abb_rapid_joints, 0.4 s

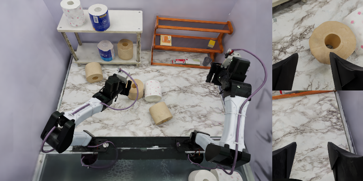R joints -16 62 77 -51 -2 -1, 285 -377 301, 78 -19 -59, -23 -97 0, 64. L joints -33 76 41 9 -4 -3, 336 98 145, 79 -43 -43, -48 -88 0, 64. Camera -159 39 958, 49 -1 -87, -1 -100 0
T_ROB_R: MoveAbsJ [-16.0,62.0,77.3,-51.3,-2.0,-1.1], vmax, fine, tool0;
T_ROB_R: g_MoveTo 64.1;
T_ROB_L: MoveAbsJ [-33.5,75.8,40.8,9.3,-4.0,-2.7], vmax, fine, tool0;
T_ROB_L: g_MoveTo 64.0;

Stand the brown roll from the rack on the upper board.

T_ROB_R: MoveAbsJ [-16.1,62.4,77.7,-51.2,-2.0,-0.8], vmax, fine, tool0;
T_ROB_R: g_MoveTo 63.8;
T_ROB_L: g_MoveTo 63.6;
